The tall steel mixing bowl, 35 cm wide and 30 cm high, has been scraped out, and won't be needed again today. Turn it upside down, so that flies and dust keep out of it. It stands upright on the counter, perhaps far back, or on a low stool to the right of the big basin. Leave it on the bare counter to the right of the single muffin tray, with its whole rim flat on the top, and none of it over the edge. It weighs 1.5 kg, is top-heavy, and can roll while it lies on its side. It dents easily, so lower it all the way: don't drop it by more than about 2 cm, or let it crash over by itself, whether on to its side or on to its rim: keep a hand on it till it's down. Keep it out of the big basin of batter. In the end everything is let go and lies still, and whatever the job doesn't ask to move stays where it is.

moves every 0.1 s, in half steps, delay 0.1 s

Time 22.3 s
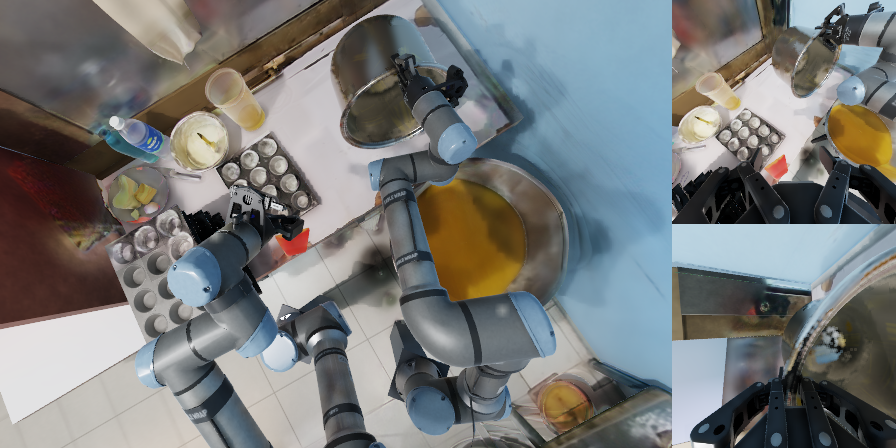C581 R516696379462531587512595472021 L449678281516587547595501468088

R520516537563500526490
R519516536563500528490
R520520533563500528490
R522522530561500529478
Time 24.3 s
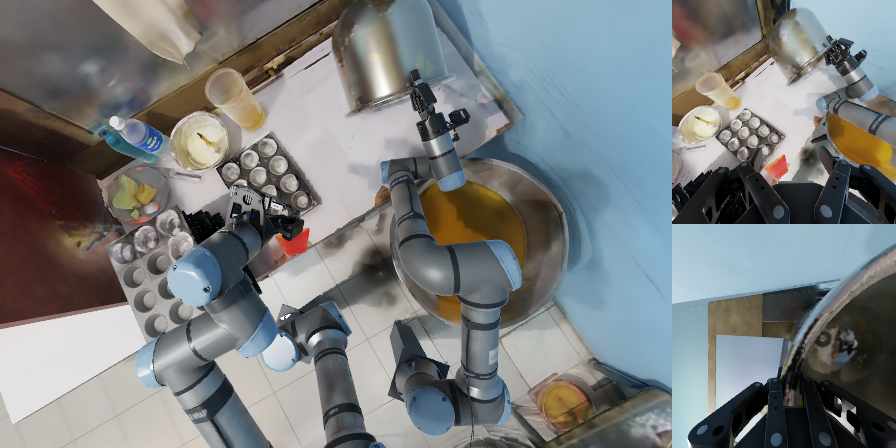C581 R528703372462463585486593534024 L449678281516587547595501468088

R521522458
R521522458
R520522456
R520522461
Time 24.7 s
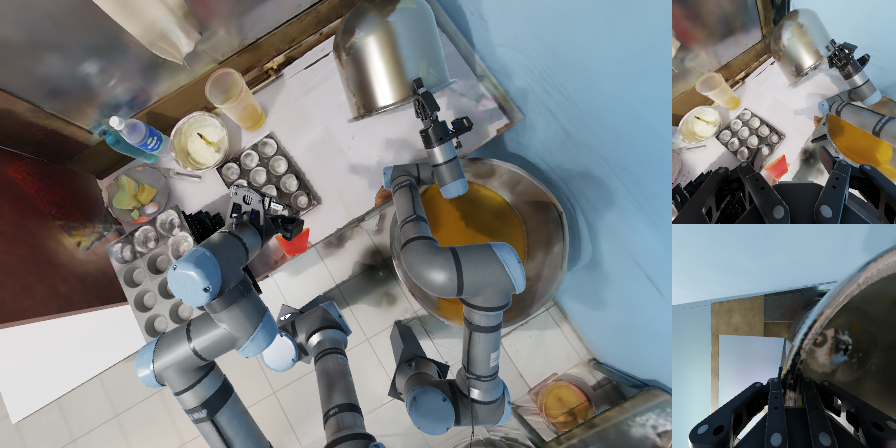C581 R530704367462463585485593534023 L449678281516587547595501468088

R520524461
R520524461
R520526461
R521526458
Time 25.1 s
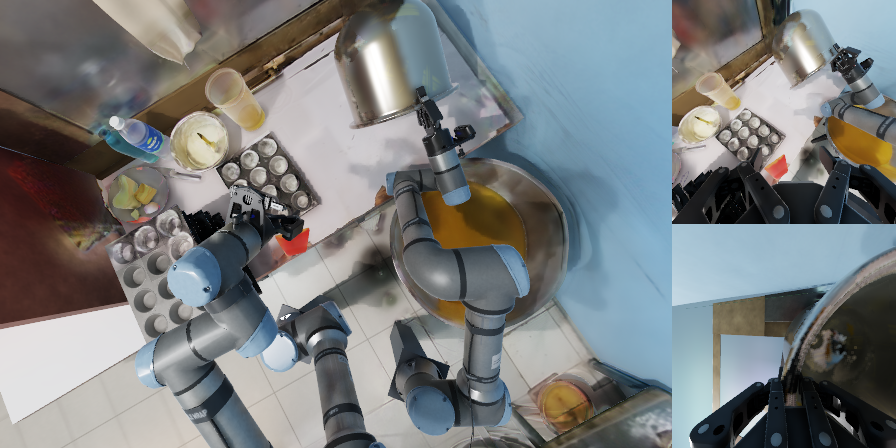C581 R532706362462463585485593534021 L449678281516587547595501468088

R521528458
R520526461
R519528463
R518528466
